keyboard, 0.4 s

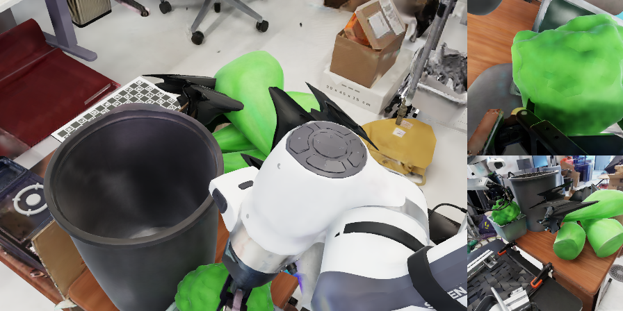R -10 634 309, -27 96 6, -22 0 -97, 75. Camera 821, 0 74 67, 100 0 0

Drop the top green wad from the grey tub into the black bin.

> a1 r1 x47
